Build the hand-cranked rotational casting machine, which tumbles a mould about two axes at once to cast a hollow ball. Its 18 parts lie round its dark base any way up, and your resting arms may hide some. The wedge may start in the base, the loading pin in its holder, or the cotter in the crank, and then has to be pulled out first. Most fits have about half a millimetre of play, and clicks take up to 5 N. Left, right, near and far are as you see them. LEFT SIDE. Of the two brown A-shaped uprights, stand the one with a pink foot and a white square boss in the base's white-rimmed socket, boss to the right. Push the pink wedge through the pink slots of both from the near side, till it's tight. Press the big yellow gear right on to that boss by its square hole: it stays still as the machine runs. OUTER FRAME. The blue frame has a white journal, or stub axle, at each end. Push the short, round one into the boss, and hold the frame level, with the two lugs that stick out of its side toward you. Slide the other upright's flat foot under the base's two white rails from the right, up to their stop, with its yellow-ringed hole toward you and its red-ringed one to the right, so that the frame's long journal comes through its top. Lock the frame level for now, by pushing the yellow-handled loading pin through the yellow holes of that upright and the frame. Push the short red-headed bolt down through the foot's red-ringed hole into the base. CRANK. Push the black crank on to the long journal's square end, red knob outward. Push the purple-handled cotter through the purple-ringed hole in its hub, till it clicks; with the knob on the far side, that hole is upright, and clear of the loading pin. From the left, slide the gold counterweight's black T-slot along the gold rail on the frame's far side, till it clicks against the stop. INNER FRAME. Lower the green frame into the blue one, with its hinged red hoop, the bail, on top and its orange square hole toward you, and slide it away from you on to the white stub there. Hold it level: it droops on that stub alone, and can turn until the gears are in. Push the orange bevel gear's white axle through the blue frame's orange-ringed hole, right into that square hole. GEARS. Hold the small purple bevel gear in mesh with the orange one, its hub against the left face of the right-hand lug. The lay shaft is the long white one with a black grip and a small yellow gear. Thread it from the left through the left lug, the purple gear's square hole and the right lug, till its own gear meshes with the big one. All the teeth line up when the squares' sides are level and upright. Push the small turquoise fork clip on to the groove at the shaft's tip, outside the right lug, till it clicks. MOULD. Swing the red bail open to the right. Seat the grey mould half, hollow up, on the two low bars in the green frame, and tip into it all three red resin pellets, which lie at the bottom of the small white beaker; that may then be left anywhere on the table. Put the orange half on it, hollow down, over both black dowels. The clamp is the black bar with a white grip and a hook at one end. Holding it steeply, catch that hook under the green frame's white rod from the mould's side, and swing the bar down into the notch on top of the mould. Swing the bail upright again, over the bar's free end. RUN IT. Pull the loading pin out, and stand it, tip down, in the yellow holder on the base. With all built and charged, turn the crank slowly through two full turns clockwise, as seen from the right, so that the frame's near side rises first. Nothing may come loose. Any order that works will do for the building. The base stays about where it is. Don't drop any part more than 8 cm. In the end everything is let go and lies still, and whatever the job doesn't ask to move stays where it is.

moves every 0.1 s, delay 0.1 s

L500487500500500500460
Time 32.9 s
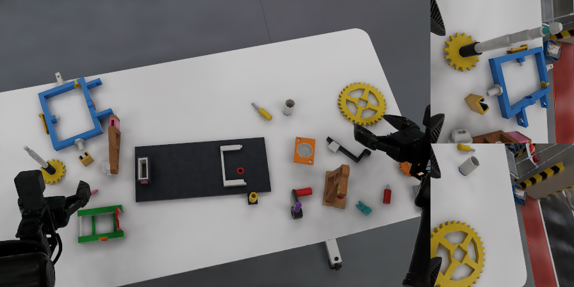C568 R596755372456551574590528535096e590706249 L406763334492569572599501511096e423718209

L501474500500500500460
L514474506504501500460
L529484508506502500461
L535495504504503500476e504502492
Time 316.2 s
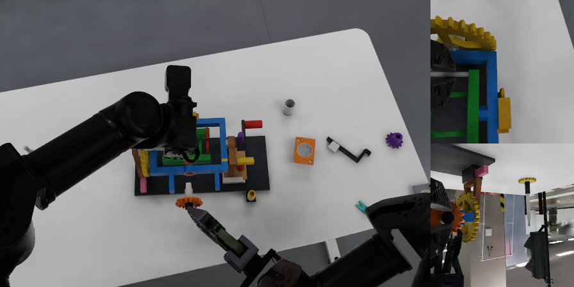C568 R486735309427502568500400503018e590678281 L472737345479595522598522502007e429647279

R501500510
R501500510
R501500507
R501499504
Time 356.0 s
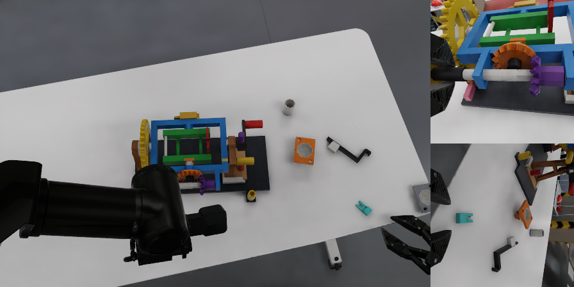C568 R604764305442549565574499567036e617679202 L464737321480576561503563422019e423637278

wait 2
L501500500
L502500501
L503500501
L503499501
L504499501
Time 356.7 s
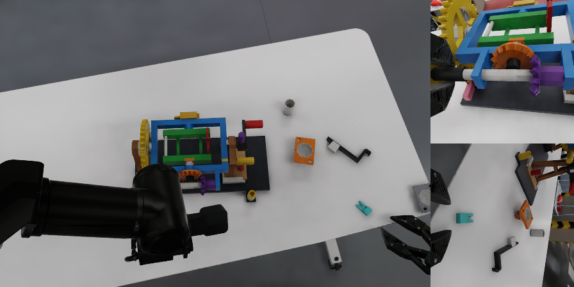C568 R604764305442549565574499567036e617679202 L465737321480576561503563422019e424637278

L504499500
L504499501501501499490e498505500
L504500501e498505500
L504500500
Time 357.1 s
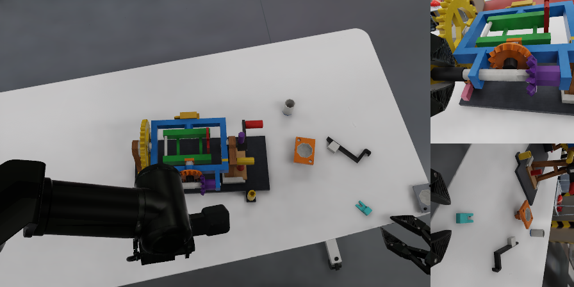C568 R604765305442549565574499567036e617679202 L466737321480576561503563422019e424638278

L505499500500500501490
L506499500
L504499501
L504499501
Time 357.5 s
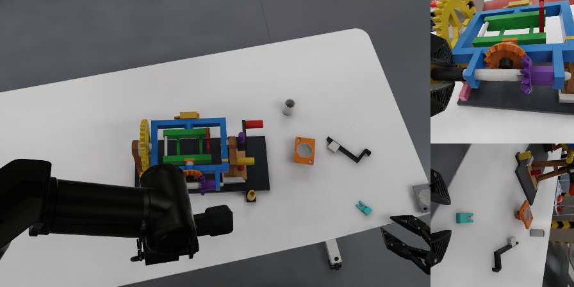C568 R604765305442549565574499567036e617679202 L467737321480576561502563422019e426638278

L507499500
L507499501501500499490
L500500500500500500490
hold
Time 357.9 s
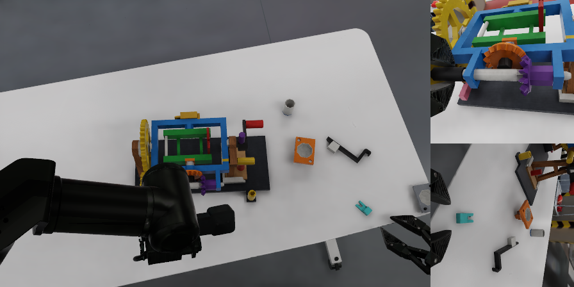C568 R604765305442549565574499567036e617679202 L467737321479576561502563422019e427638279

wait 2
L501500500501500500490
L501500500502500500490
L501500500503501499490
L501500500503501499490
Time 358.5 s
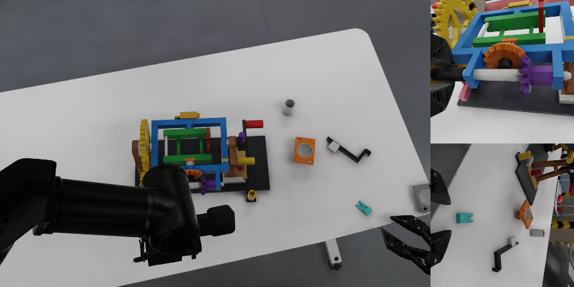C568 R604765305442549565574499567036e617679202 L468737321479575562502564423019e427638279

hold
L501500499502499500490e500508501
L501500499502497500490e501510501
L501503500502498500490
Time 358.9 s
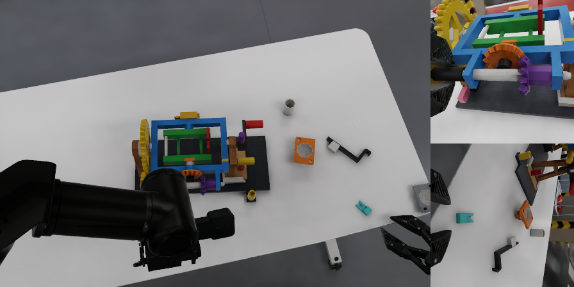C568 R604765305442549565574499567036e617679202 L468737321479573565503567426019e426640279

L502503501
L503502500500501500490
L504500500500502501490
L504499500
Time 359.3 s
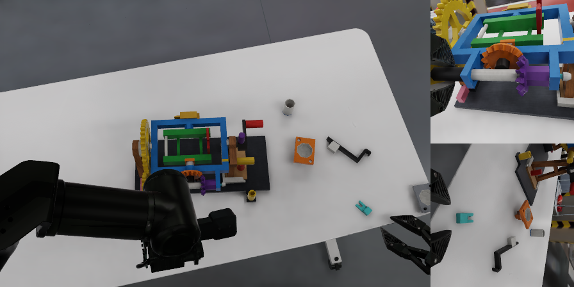C568 R604765305442549565574499567036e617679202 L468738321479573565503567426019e427641279

L504499500501499501490
L503499499501497500490
hold
hold
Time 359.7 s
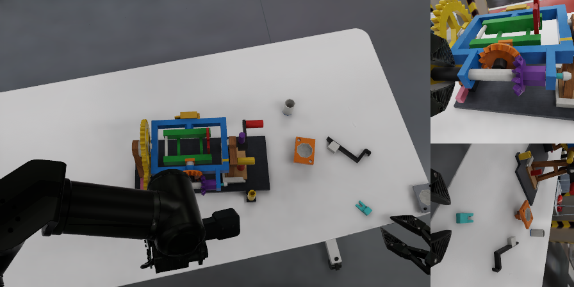C568 R604765305442549565574499567036e617679202 L469737321477572565503568426019e429641279

hold
hold
R497504505 L501500500500500499514
R493507511 L501500500500500499510
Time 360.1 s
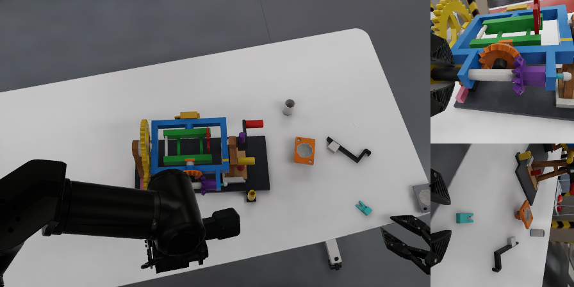C568 R604765305442549565574499567036e617680202 L469737321477572565503568426019e429641279

R490508514 L501500499500500500507
R489508514500500499500 L499501497
R491508512 L500497493
R490505510 L501493491
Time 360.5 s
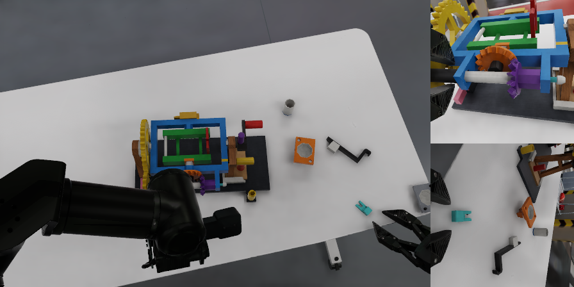C568 R600769310443550565575499567036e616683205 L470737321478572566504568427027e429641279

R493505509 L503488488
R494504507 L504487488
R495504506 L504488489
R497502503 L502493494
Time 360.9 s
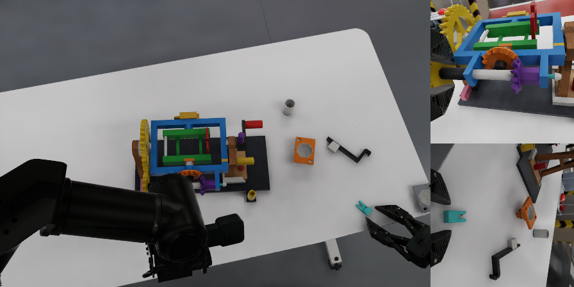C568 R597771313442550565574499567036e616685207 L471732317477572565504568427027e430638279

R499501501 L502494495
R499501501 L502494494
L503494494
L502494495e505486499
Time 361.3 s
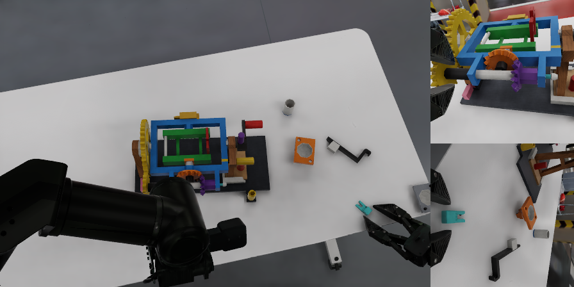C568 R597771314442550565574499567036e615686208 L472730314477572565504568427027e430635279

R499500501 L502494495e506484498
R499501501 L500494495
L500496495
L500498497
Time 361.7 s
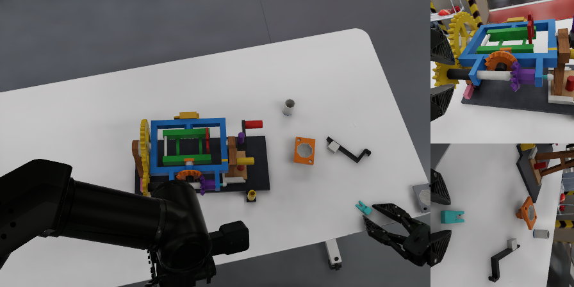C568 R596771314442550565574499567036e615686208 L473728313477572566504568427027e432631279

hold
R500500501500500500472
R500500501500500500472
R500500500500500500479
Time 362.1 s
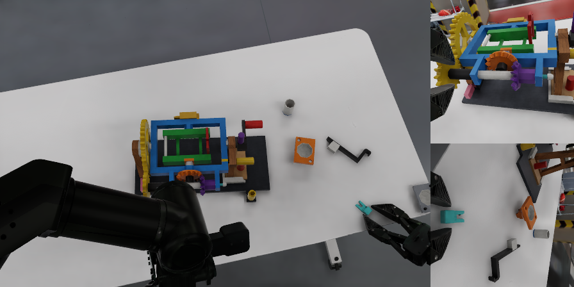C568 R596771314442550565574499567024e615686208 L473727312477572566504568427027e432630278

R500500500500500500491
R500500500500500500491
R500500500500500500491
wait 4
R500486500
R500472500
R491469501503494494490
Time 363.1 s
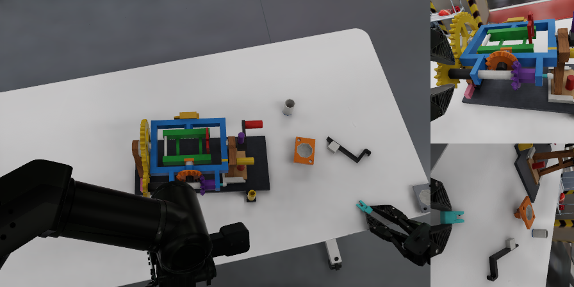C568 R596768314443550565575499567018e616684207 L473727312477572565504568427027e432630278

R482476501506489488490
R477482501507487487490
R476484502508488487490
R477486502508488487490
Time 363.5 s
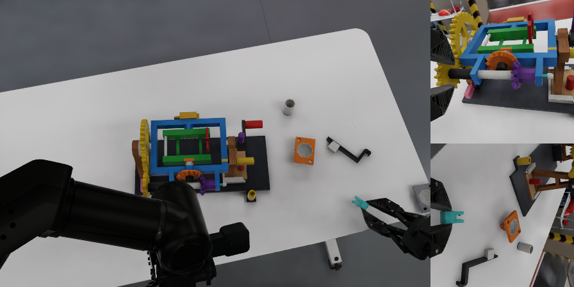C568 R590760315442554562563482575018e621675206 L473727312477572565504568427027e432630278

R477487502508487488490
R480488502508487488490
R481489502507487488490
R481489502507486488490
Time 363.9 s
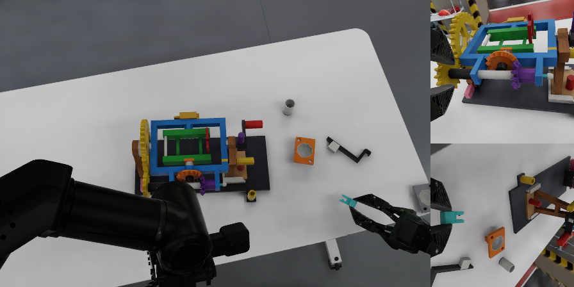C568 R582755315442558557543462582018e623671207 L473727312477572565504568427027e432630278

R481489503508486489490
R482490503508486489490
R483490502508486489490
R483489502508486489490
